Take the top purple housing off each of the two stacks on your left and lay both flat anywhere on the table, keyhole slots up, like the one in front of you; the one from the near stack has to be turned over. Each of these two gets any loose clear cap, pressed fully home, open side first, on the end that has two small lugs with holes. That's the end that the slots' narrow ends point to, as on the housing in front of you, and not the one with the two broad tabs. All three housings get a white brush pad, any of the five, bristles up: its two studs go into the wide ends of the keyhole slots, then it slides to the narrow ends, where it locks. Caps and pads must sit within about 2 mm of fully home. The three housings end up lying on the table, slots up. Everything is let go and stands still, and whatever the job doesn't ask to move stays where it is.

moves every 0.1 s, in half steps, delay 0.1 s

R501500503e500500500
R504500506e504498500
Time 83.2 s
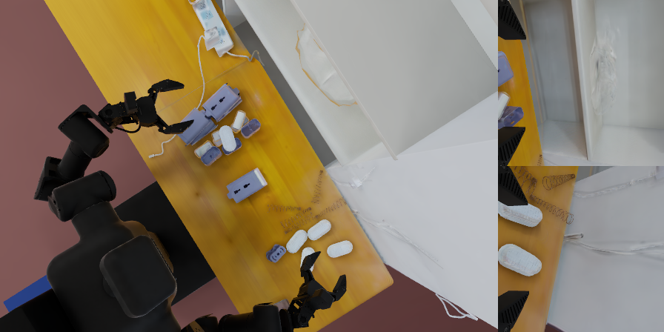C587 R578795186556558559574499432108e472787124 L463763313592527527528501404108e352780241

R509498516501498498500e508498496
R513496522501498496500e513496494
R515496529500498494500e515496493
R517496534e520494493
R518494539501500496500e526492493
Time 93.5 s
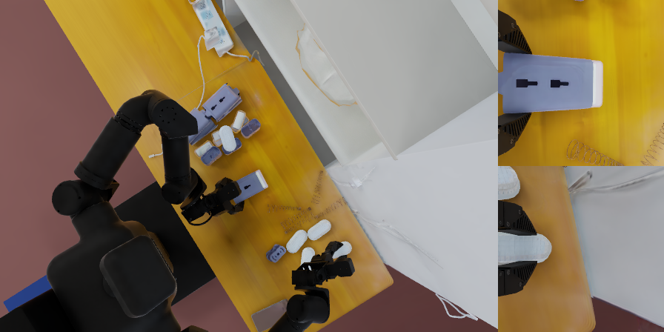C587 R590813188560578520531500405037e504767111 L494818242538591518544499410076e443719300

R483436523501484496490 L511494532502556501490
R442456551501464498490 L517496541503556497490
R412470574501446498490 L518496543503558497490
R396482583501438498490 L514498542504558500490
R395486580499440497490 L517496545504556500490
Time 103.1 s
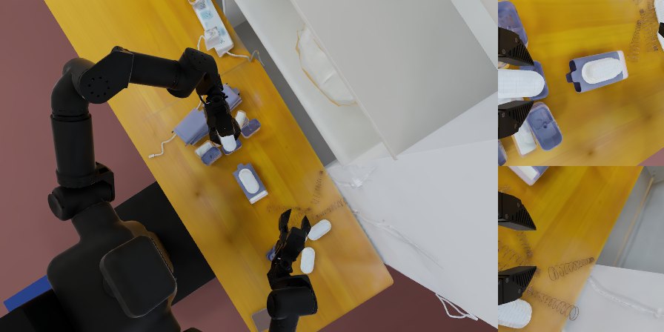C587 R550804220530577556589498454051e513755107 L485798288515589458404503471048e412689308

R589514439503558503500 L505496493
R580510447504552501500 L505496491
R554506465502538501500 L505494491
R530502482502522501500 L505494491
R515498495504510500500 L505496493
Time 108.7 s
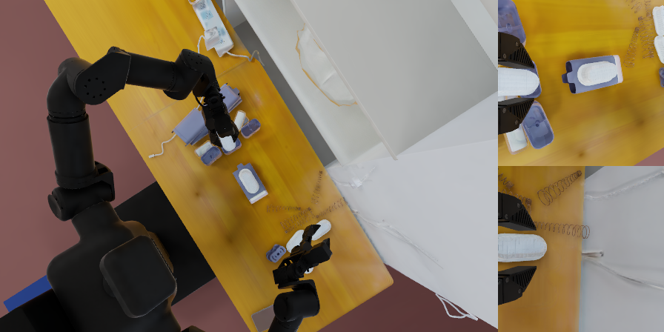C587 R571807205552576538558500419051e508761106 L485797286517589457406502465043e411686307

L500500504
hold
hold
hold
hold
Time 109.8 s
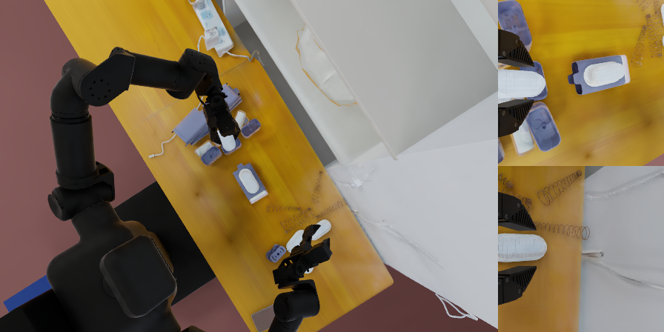C587 R571807205552576538558500419051e508761106 L486800288513592463406499466046e415687307

L500552489504500506500
L497544497
L499530497
L502514501501500498460
L500506500500500500460
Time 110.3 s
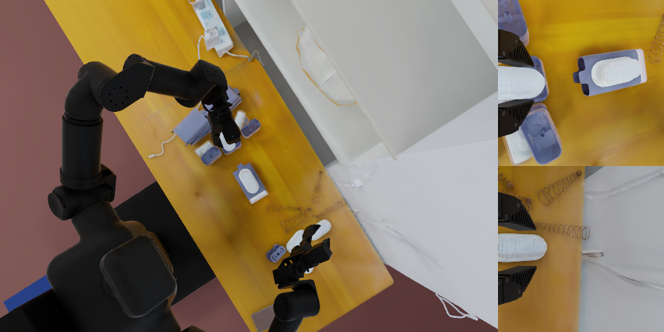C587 R571807205552576538558500419051e508761106 L485809286510593464406497466041e421689306

L502502501500500500464
L502500501500500500464
L500500500500500500464
hold
L500486500
L500472500
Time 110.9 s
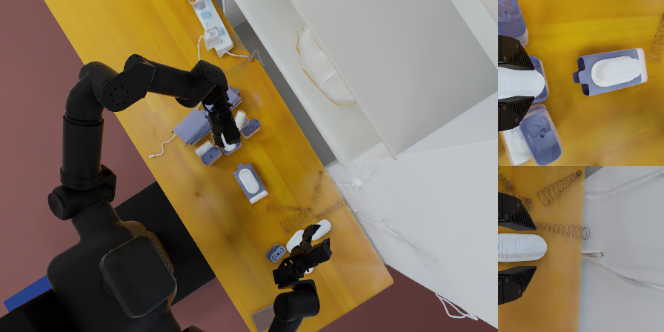C587 R571807205552576538558500419051e508761106 L486809286510593464406497466036e421689305

L502448501
L502432501
L500432487499498497490
L497442475497496497490
L487468431488492491490
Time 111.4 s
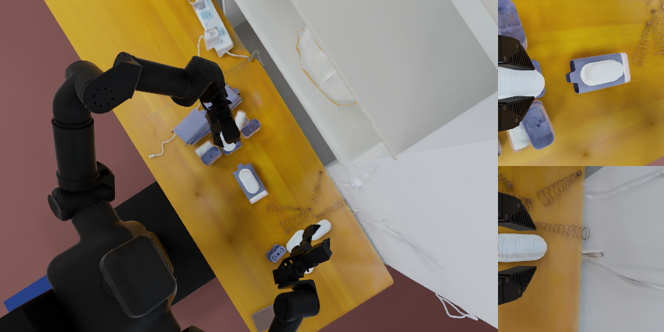C587 R571807205552576538558500419051e508761106 L486796284511593464406497465036e417682303

L483488397482486487490
L473498379478486490490
L475498379479488488490
L476500378479488488490
L475500379477486487490
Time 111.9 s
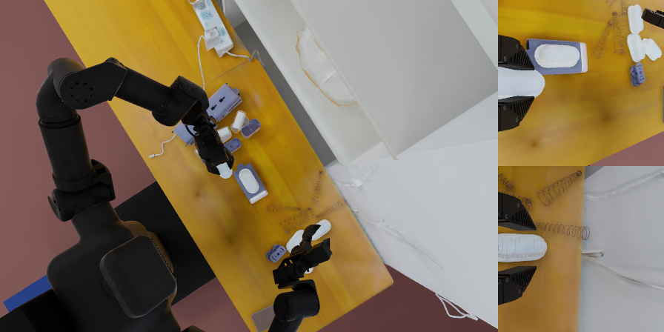C587 R571807205552576538558500419051e508761106 L482793255528582451412502453036e409681305

L479524407482490491490
L480548433486494497490
L487572465494498500490
L493582485
L499576497
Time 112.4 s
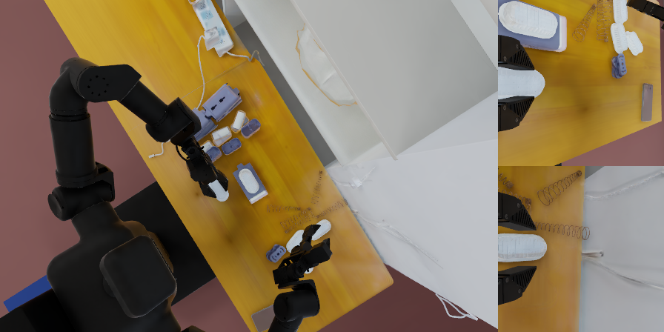C587 R571807205552576538558500419051e508761106 L479804241535576446415502448036e412690309

L499562497
L501540498
L500524500
L503508499
hold
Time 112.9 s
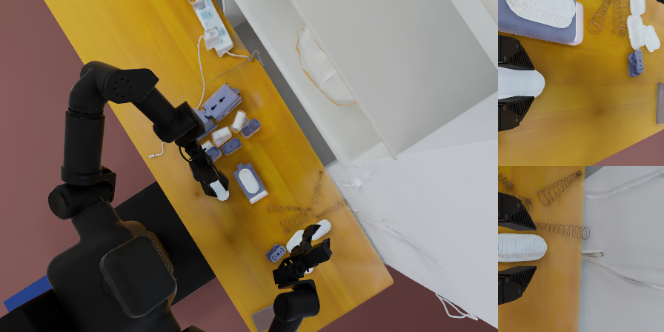C587 R571807205552576538558500419051e508761106 L479816241534576445415501448036e418699310

hold
hold
L500500500500500500520
L500500500500500500520
L500498500500500500518
L500498500500500500508
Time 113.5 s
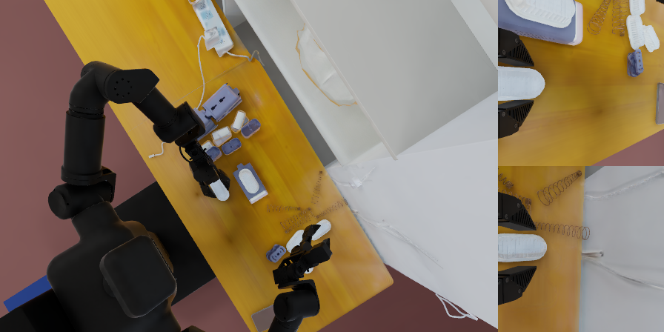C587 R571807205552576538558500419051e508761106 L479816241535576445415501448051e417699310

L495450507
L492404514
L506404541504492501500
L512426564509484505500
L523462598514474514510
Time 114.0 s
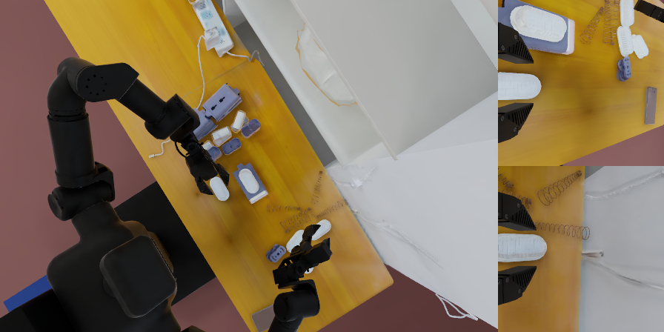C587 R571807205552576538558500419051e508761106 L478801247535578448417500445055e410687308

L533488622516466519510
L539500634520462520514
L541500635520464520509
L540498633520464520512
L542498633520462520509
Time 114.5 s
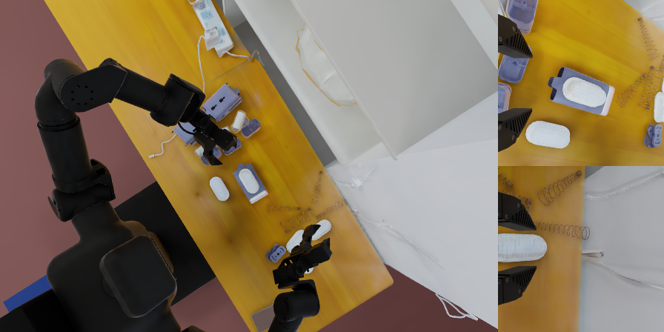C587 R571807205552576538558500419051e508761106 L486799278532590471439496421071e410677302

L537500623516466519512
L534502613516470519508
L524502579512478513507
L518500549508486507500
L505502521501494503500
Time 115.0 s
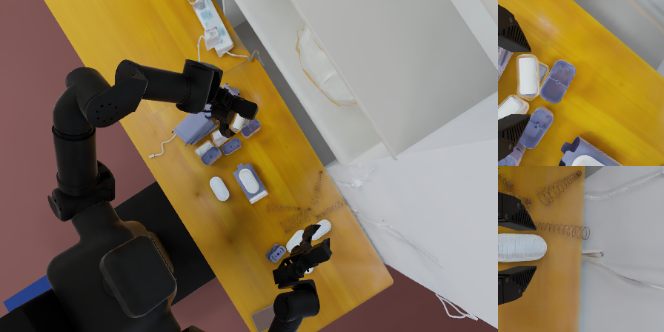C587 R571807205552576538558500419051e508761106 L494799305522597492462501407084e422675296

L502500507
hold
hold
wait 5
L500518500
L500536500500498500500
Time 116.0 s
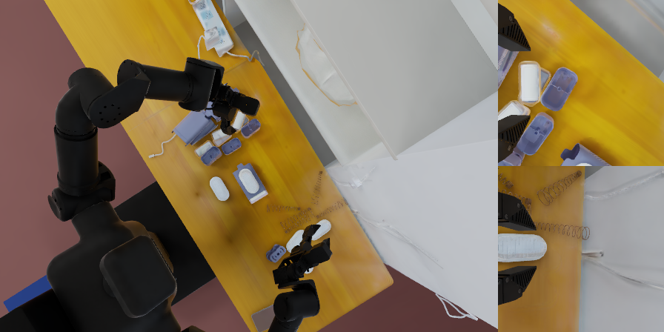C587 R571807205552576538558500419051e508761106 L495799306522597492464501407086e424676296

L498552499501496503500
L501556498
L503542497
L503528499500498500500
L504514500501498498460
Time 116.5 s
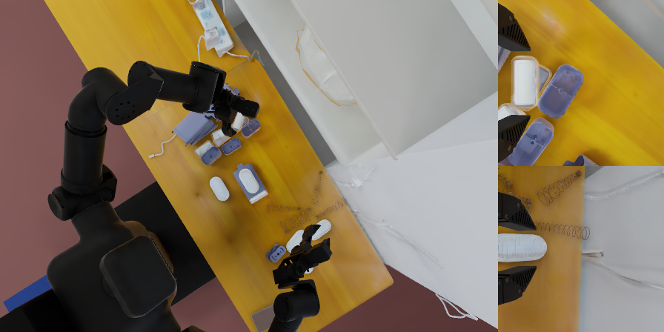C587 R571807205552576538558500419051e508761106 L495810307521597493466501406086e428682299

L501506498500500500460
L501500498500500500460
L501500498500500500460
L501500498500500500460
L501500498500500500460
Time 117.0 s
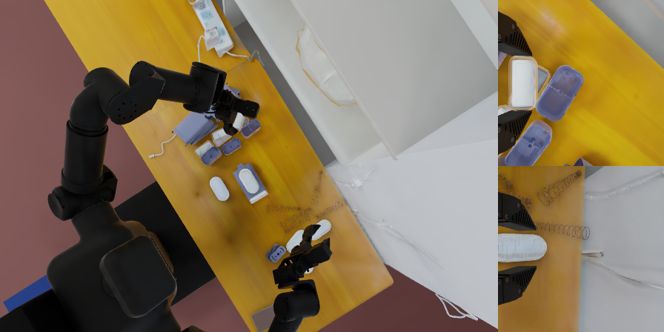C587 R571807205552576538558500419051e508761106 L495812307522597493466501406073e428683299

L501490498
L501478498
L503456499
L502442501
L503444486501504498490
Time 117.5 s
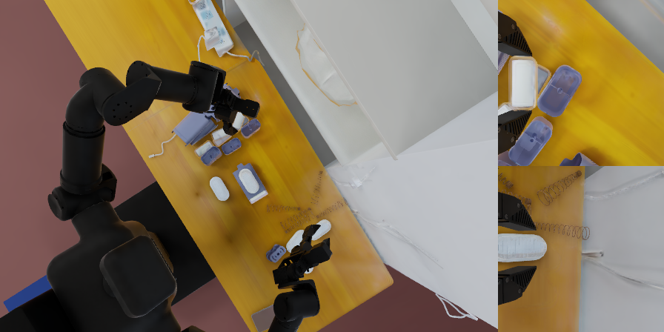C587 R571807205552576538558500419051e508761106 L495806306521597493466501406073e427680298

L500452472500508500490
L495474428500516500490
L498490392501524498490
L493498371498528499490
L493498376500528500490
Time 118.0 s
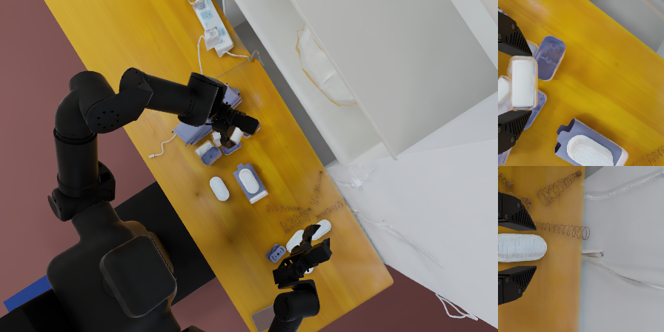C587 R571807205552576538558500419051e508761106 L494799290521597490455501411072e425672293

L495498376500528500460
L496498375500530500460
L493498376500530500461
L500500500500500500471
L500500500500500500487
